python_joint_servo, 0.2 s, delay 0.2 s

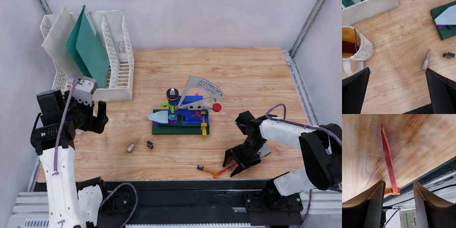R joints 21 82 34 -49 -16 84, 119 -170 15, -21 22 -95, -89 -46 9, 39. L joints 16 44 56 -51 28 24, 229 302 240, 78 -26 -57, -34 -94 -4, 76. Camera -200 51 920, 53 0 -85, -1 -100 -1
right.servo_j([0.374, 1.423, 0.590, -0.850, -0.286, 1.470])
right.gripper.move(0.039)
left.servo_j([0.288, 0.769, 0.978, -0.893, 0.493, 0.418])
left.gripper.move(0.076)

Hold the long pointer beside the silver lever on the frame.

right.servo_j([0.380, 1.419, 0.588, -0.824, -0.285, 1.476])
right.gripper.move(0.040)
